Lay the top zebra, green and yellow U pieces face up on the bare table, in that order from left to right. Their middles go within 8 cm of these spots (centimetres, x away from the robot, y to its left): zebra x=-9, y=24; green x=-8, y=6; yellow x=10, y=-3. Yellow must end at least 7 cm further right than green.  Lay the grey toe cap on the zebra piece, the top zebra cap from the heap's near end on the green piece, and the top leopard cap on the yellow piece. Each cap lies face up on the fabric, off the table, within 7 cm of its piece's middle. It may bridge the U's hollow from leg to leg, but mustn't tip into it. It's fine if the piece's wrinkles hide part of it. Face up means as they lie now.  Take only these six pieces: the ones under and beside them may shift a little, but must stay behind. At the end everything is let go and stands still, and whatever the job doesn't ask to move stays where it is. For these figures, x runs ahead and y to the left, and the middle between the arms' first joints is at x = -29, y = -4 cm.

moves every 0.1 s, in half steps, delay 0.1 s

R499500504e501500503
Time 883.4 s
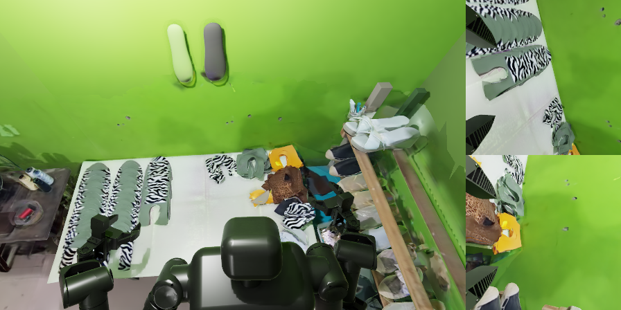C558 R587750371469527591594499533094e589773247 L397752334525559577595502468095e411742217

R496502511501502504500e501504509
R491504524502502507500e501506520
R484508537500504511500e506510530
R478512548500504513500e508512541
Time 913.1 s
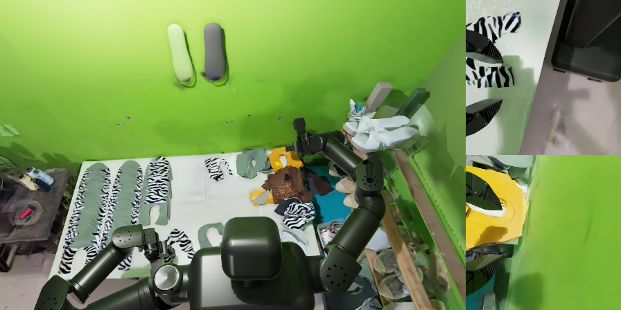C558 R579779436498586550598492518068e611698337 L423802303502600494404500470056e381708247

L499498504
L499498504
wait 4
L507498505501498498500e498502506
L526496522503496492500e495504519
L554492545504494484500e490510539
L579484565504490478500e487514559
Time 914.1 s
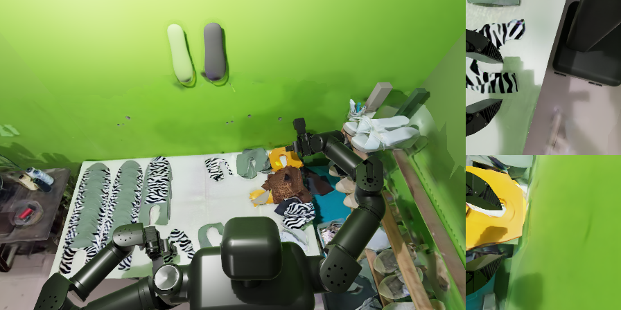C558 R579779436498586550598492518068e611698337 L427801306505600496405504469056e380708250

L595478577503488474500e487516576
L611470587503486469500e491514590
L621462593501484468500e496510605
L627458591496482469500e503504616
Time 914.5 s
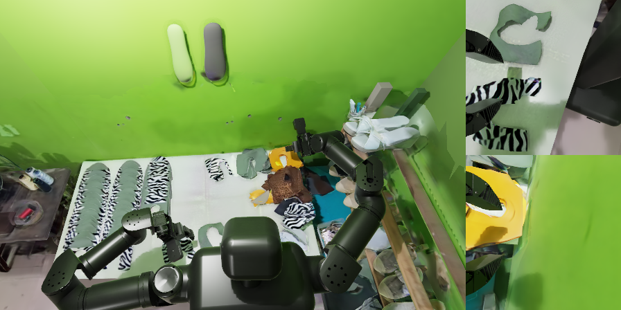C558 R579779436498586550598492518068e611698337 L452794325529596500413527459056e379711270

L631456586493482472500e512498624
L626456580490480479500e526486628
L618460573488480485500e536476628
L610468561486480491500e549468624
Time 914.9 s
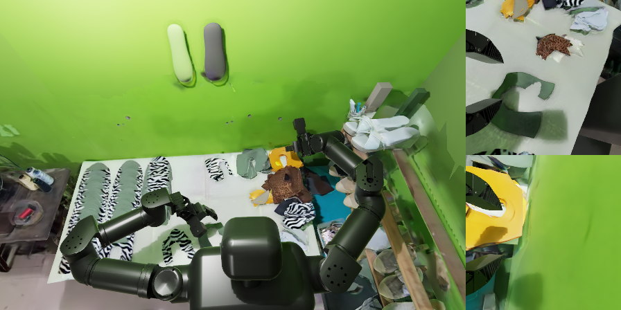C558 R579779436498586550598492518068e611698337 L480784341546589498426537444056e384708295

L599480551485480499500e559460617
L583492541488480509500e569456608
L565504532490480516500e577452594
L549512522491482518500e579450580
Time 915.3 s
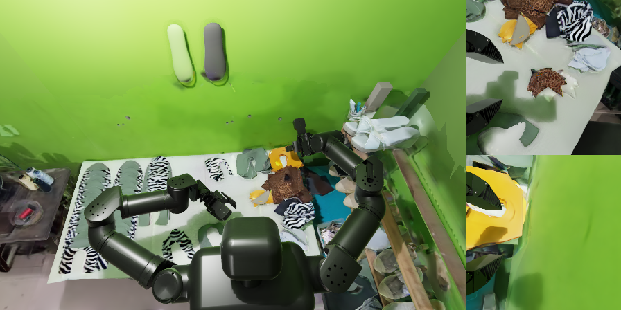C558 R579779436498586550598492518068e611698337 L499782349543590495435528430056e397700317

L532518518494482521500e578452567
L516520514497484525500e574454553
L507518511500486523500e568460542
L498516510501490522500e556468529
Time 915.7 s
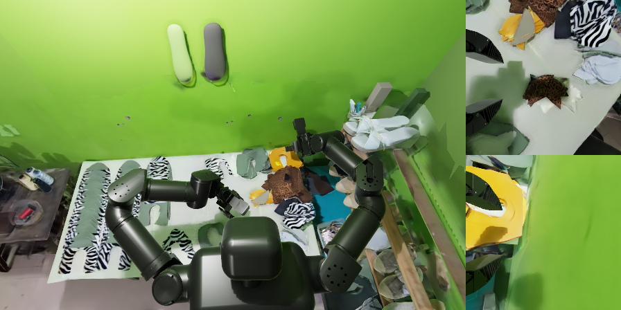C558 R579779436498586550598492518068e611698337 L504785351529596496440515421056e411691329

L494512506502492518500e542478519
L494508506503494510500e524486511
L499504504e508494503
L497502503
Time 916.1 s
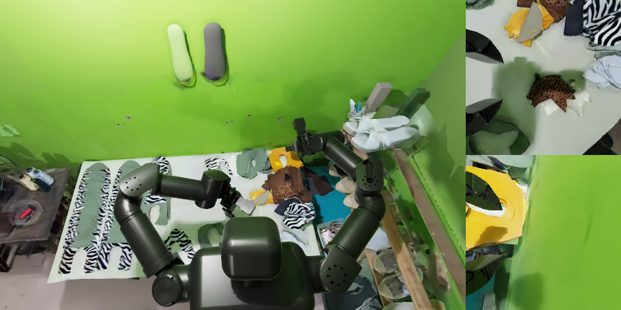C558 R579779436498586550598492518068e611698337 L503787352521598498441511420056e418688333

L497502503
L497502501
L497502501
hold
L501502503498498499500e502502501
L512504507499494496500e505504504
L529506513499488491500e512508509
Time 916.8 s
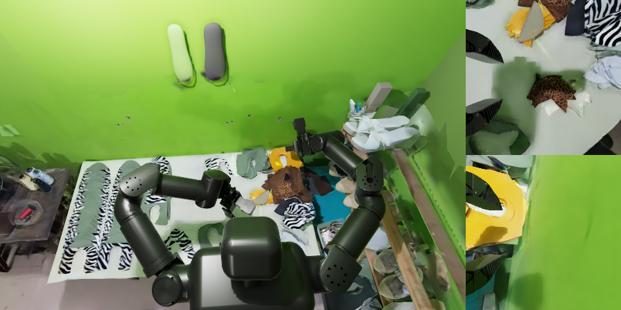C558 R579779436498586550598492518068e611698337 L504787352522598498443511419056e419688333

L541508517496482488500e519512513
L552508527497476484500e522516515
L559510532498470482500e525520518
L564510536496466482500e531522520
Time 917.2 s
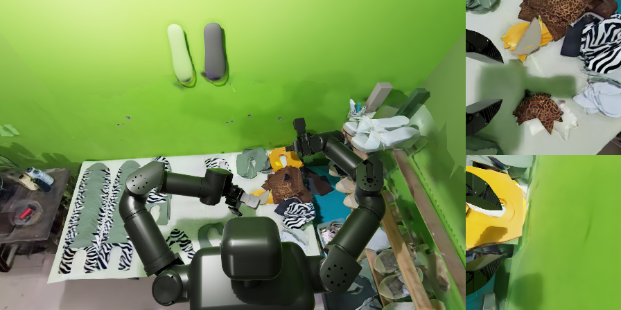C558 R579779436498586550598492518068e611698337 L512789357532595501458515411056e422690336

L564510540496462482500e534524519
L561512543497458484500e537528520
L557514542497456486500e540530519
L553516541494454487500e541532517
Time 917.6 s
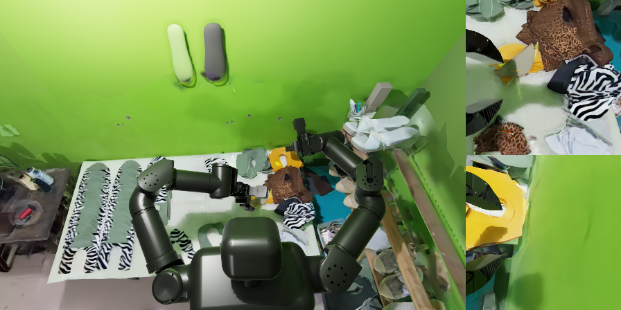C558 R579779436498586550598492518068e611698337 L527791366543590512493516402056e431696340

L543518539495454492500e541534515
L537518533493454495500e542534513
L532518524492458497500e541532511
L524518517491460501500e539532510
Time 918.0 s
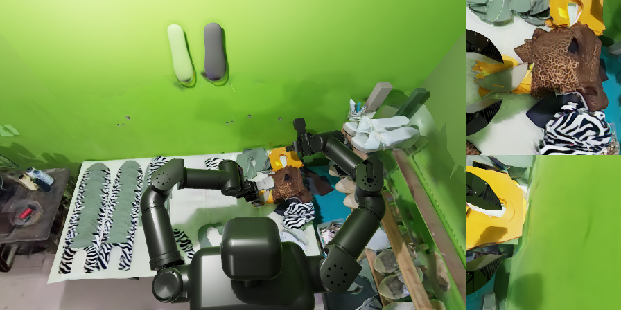C558 R579779436498586550598492518068e611698337 L533794373541589521523512403056e438701342

L518518509490464503500e536530507
L516516504490470503500e532526505
L511516500490474505500e528524504
L510512497492480504500e525520503
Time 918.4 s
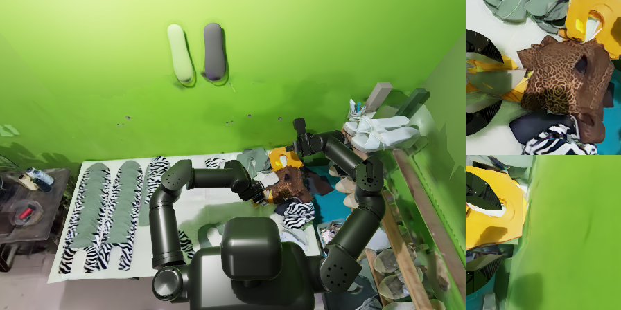C558 R579779436498586550598492518068e611698337 L536798375532591525547507412056e445706344

L508508495495486502500e516514502
L505504498496492501500e510510502
L504500499e506506500
hold
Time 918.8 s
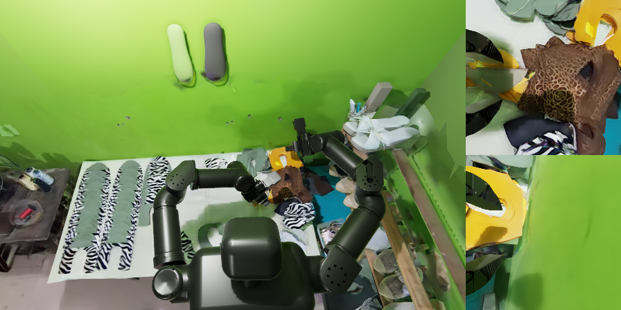C558 R579779436498586550598492518068e611698337 L537800374528593524554505416056e448709344

L503500497
L503500497
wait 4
L505512504
L507520509
L504520506
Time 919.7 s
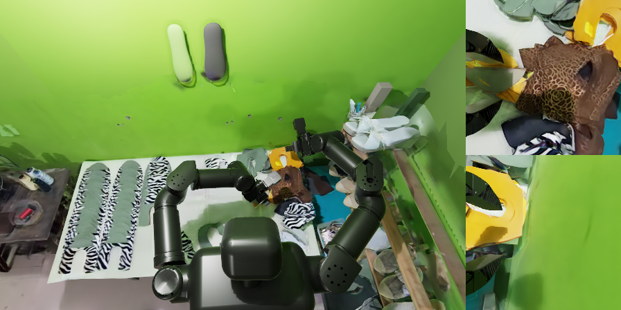C558 R579779436498586550598492518068e611698337 L538801375529593524554505416056e448710344

L501518503
L502520501e501526498
L500518500e499528497
L503512499
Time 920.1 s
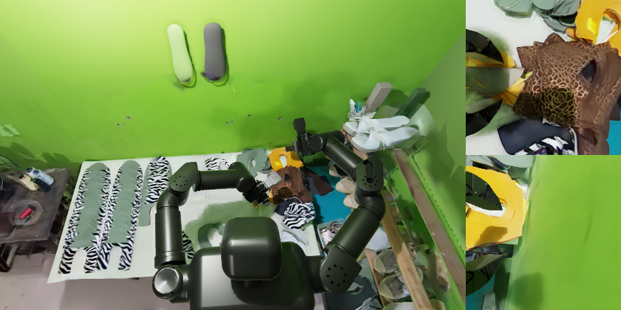C558 R579779436498586550598492518068e611698337 L538804375529593524554505416056e449713344

L499502502500498500493
L499500502500500500493
L500498500500500500489
L498498499500500500492
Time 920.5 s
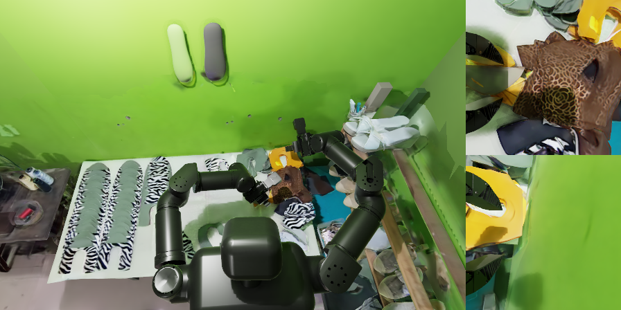C558 R579779436498586550598492518068e611698337 L538805375529593524554504416049e449715344

L498498499500500500483e494512498
L497500501500500500486e494512498
L500502500499500497487
L500500500500500500487
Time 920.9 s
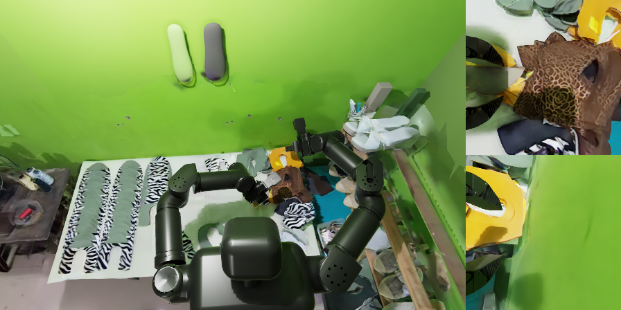C558 R579779436498586550598492518068e611698337 L538805375529593523554504416045e449716344

L500500500500500500487
L500498500
hold
L498486499
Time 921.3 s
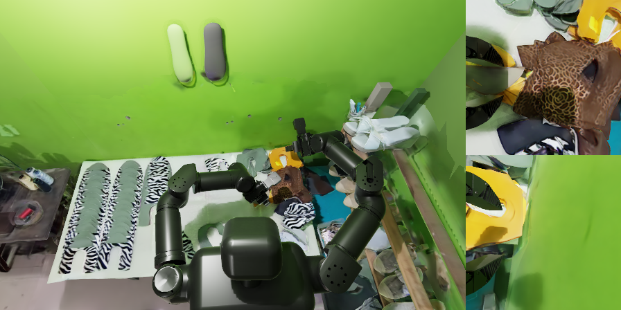C558 R579779436498586550598492518068e611698337 L538805375529593523554504416045e449716344

L498474499
L501466503
L503466503
L503468503e496496501
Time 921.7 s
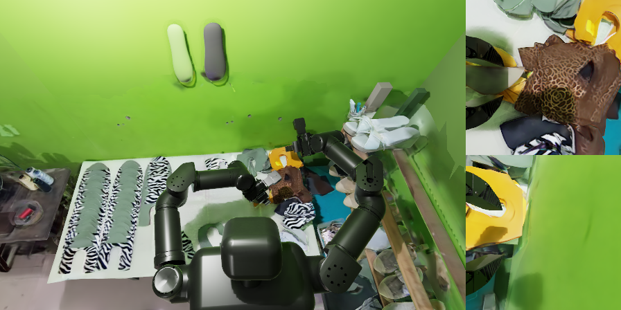C558 R579779436498586550598492518068e611698337 L538800375529593523554504416045e448714344

L501474503e496502499
L504488499
L503498499
L501500498
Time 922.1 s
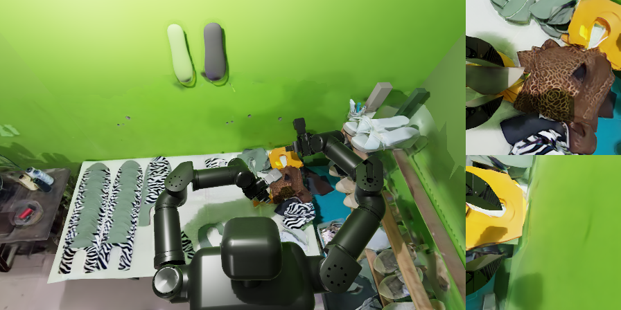C558 R579779436498586550598492518068e611698337 L538796376529593523554504416045e447713344

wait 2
L496500501e496502501
L483502505e482502498
L466504507499500497490e463504495
L449508507498502495490e443506492
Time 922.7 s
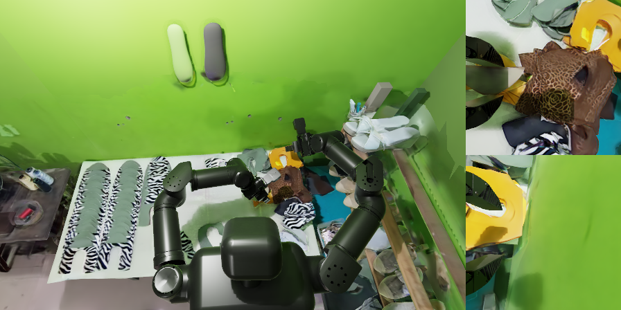C558 R579779436498586550598492518068e611698337 L534797376529593523554504416045e443714343

L431510507498502495490e428508487
L418510504498502495490e416508478
L404510499498502495490e405508470
L392512493498502495490e396508458
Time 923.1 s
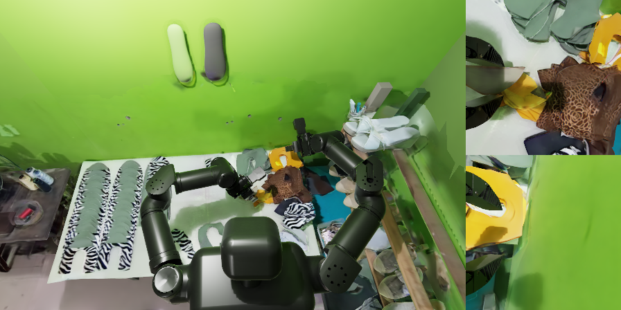C558 R579779436498586550598492518068e611698337 L520799378533592522553501415045e429715339

L383512483498504495490e392508446
L376510472e390506432
L373508462497502497490e393504421
L373506452e397502407
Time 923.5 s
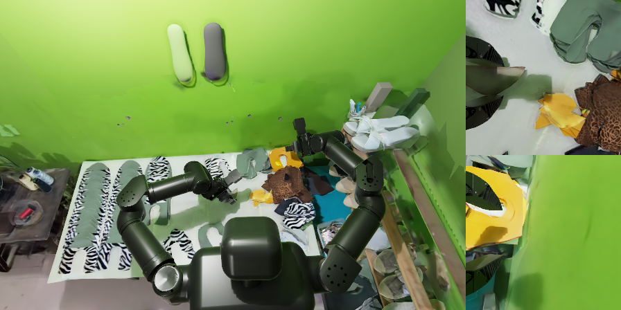C558 R579779436498586550598492518068e611698337 L494801375536591520552499414045e407716327

L372504443497502501490e405498397
L376500431e416492391
L382496427497502503490e428488382
L389496419496502505490e441486383
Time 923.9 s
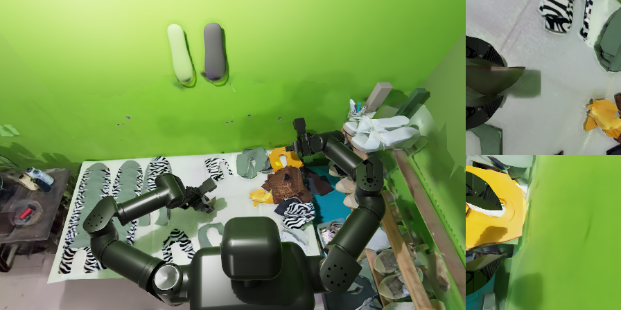C558 R579779436498586550598492518068e611698337 L464802361535592518550498414045e387715302

L400492417497500508490e454484381
L409490416497500509490e465482385
L422488416495500507490e478478390
L431488420495498507490e486478397
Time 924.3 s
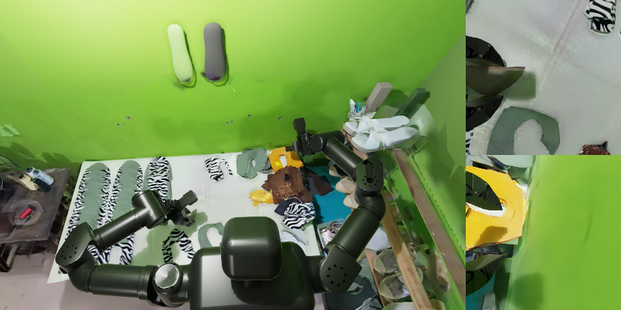C558 R579779436498586550598492518068e611698337 L446800346530594516551499414045e379712282

L443488428495498507490e494480411
L455490437495500507490e499482425
L467490450497500508490e502484441
L478492460e504488459
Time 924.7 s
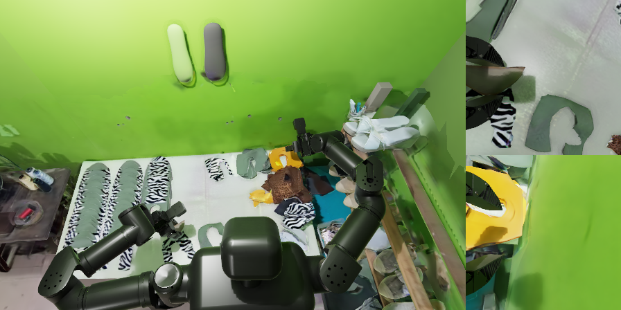C558 R579779436498586550598492518068e611698337 L433797331523596513552499414045e378708263

L489494477497500501490e503494475
L497498490e500498494
hold
hold
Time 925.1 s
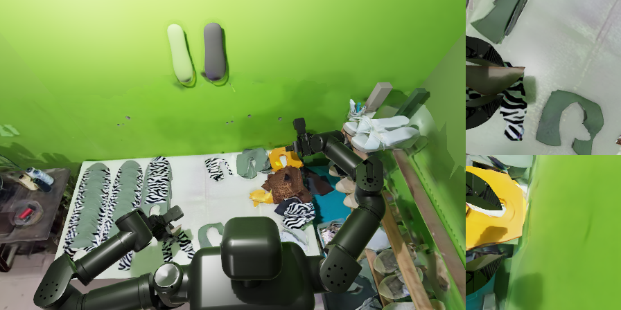C558 R579779436498586550598492518068e611698337 L431797329523597512552499415045e379706259

hold
hold
L503510499
L503522499
L501532496
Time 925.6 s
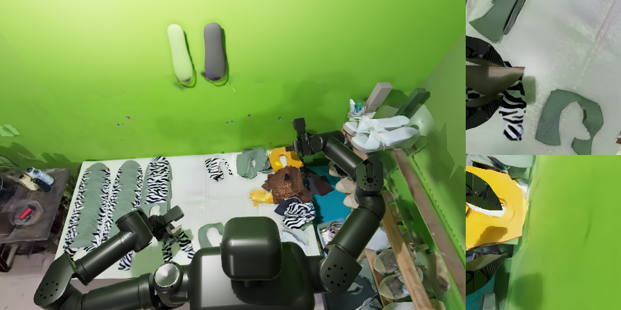C558 R579779436498586550598492518068e611698337 L432798329523597513552499414045e379706259

L499528496
L499528496
L499530497
L499532496
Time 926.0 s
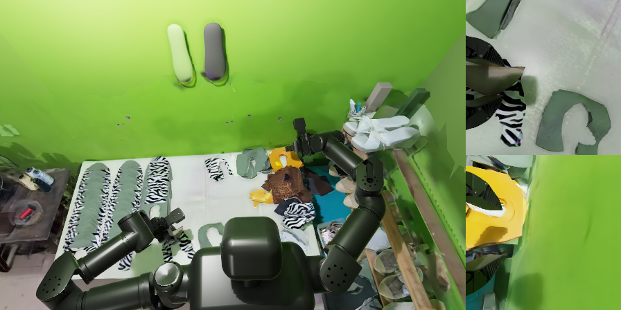C558 R579779436498586550598492518068e611698337 L432803328523596513552499414045e378707261

L499522497
L499516497
L498516499
L498512499499498502514
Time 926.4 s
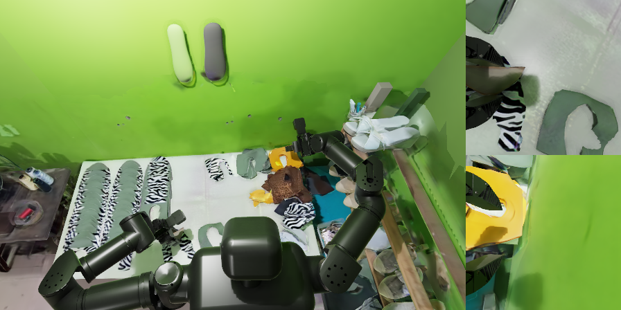C558 R579779436498586550598492518068e611698337 L432808328523597512552499414045e378708262

L498506499499498502512
L497502501500500500509
hold
hold
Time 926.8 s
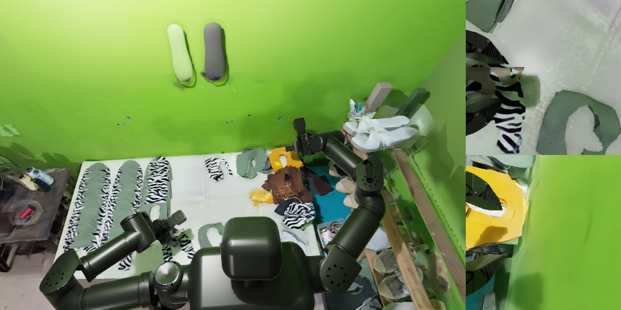C558 R579779436498586550598492518068e611698337 L432808328523597512552499414055e378708263

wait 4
L500488500
L500476500
L501476503
L501474503502500501539
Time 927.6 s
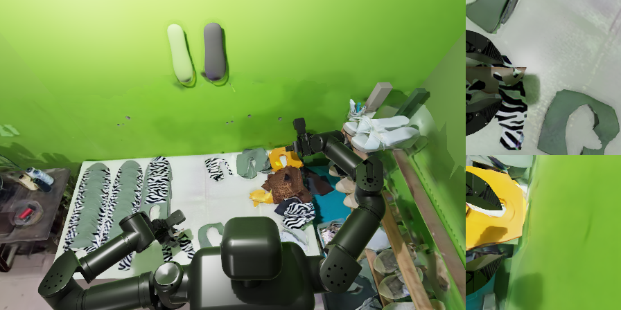C558 R579779436498586550598492518068e611698337 L432806327523597512552498415055e378708261

L499470502502500501539
L499466504502502501529
L497468501502502501512
L499468504
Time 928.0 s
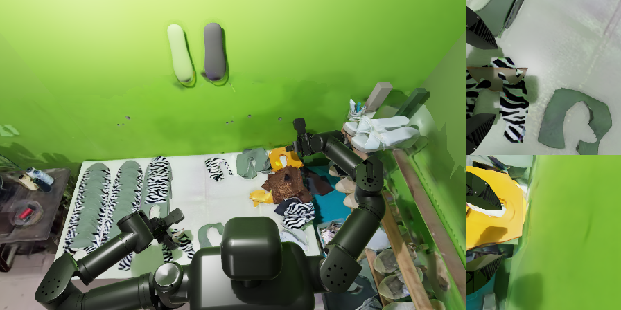C558 R579779436498586550598492518068e611698337 L431801327522597512552498415094e378707259

L499478504
L501490504
L501496503
hold
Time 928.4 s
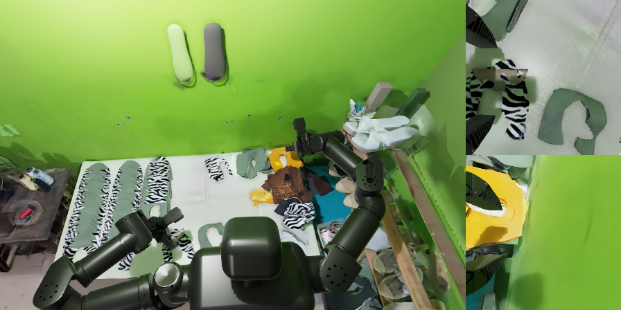C558 R579779436498586550598492518068e611698337 L431798327522597512552499415095e379706257

hold
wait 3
L492496504501498498500e502496488
L467484509502494494500e507482464
L428470512505492493500e515464435
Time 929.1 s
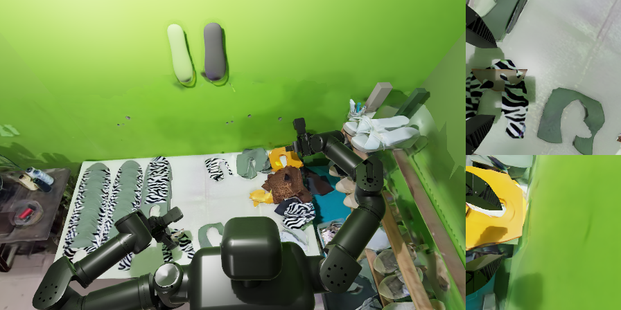C558 R579779436498586550598492518068e611698337 L430796328524596513552499415094e379705255

L394460500503494497500e524450422
L380454480499500504500e530444424
L387456465497502509500e530448441
L424470470497502508500e522462463
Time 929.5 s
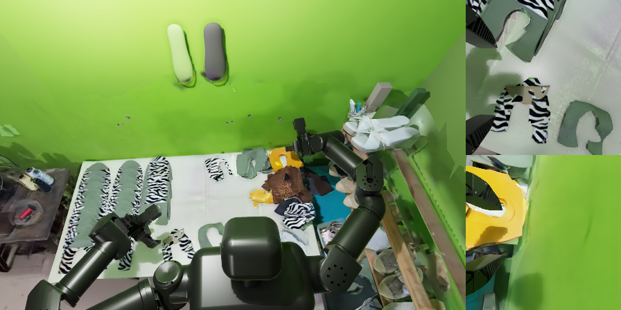C558 R579779436498586550598492518068e611698337 L411787326525596514552499415094e384696242

L467490486e509484488
L491500497
hold
hold
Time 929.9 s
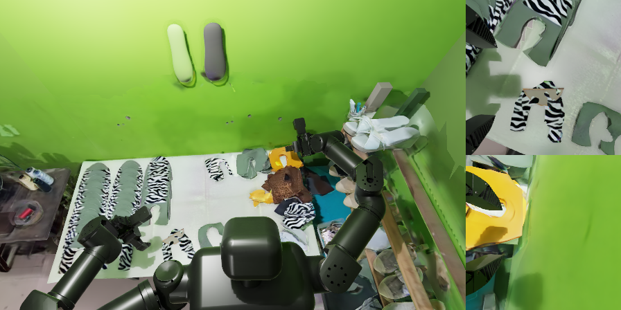C558 R579779436498586550598492518068e611699337 L404784324523596513552499415094e386692237

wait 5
R499522502
R499544504
R500558500
R502558501498498499500
R501558503
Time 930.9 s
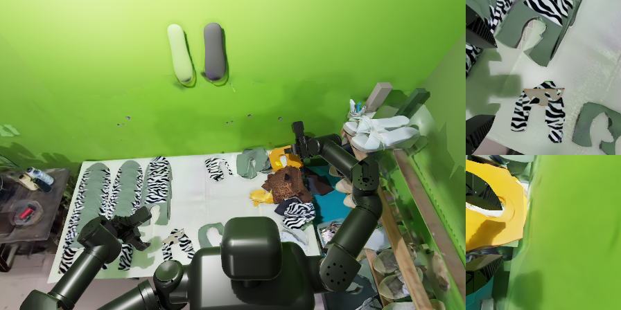C558 R578789437497586550598492519068e609702338 L404784324523596513552499415094e386692237

R501558503
R502544501
R502528501
R503516503
